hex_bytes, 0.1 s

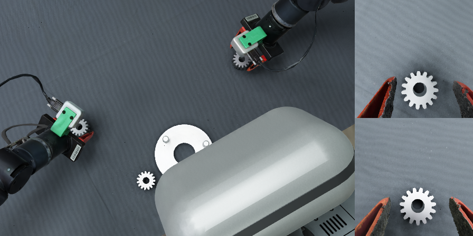R 155 986 303, -47 82 -32, -55 1 83, 60. L -223 986 135, 35 82 46, 81 -1 -59, 59. Camera 1031, 0 99 16, 100 0 0

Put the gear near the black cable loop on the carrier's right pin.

8008008008008008005A57EC7EB7FE8117E97F95AF
